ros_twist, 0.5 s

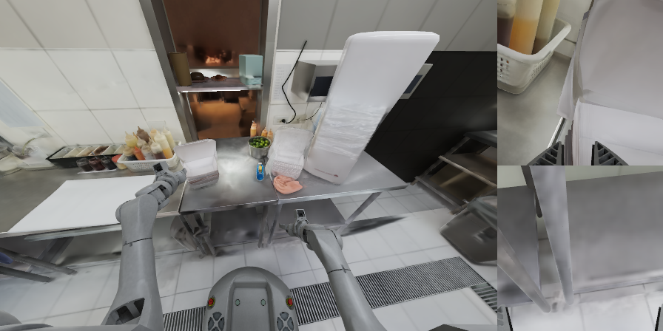R 452 -237 -133, 52 -2 -85, -1 -100 2, 119. L 627 392 144, 86 16 -48, 34 -89 31, 22. Camera 63 23 689, 75 -1 -66, 0 -100 1

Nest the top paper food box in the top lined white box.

right_twist: {linear: {x: 0.000, y: 0.000, z: 0.000}, angular: {x: 0.00, y: 0.00, z: 0.00}}
right_gripper: {position: 0.119}
left_twist: {linear: {x: 0.016, y: 0.005, z: -0.012}, angular: {x: 0.00, y: 0.00, z: 0.00}}
left_gripper: {position: 0.022}
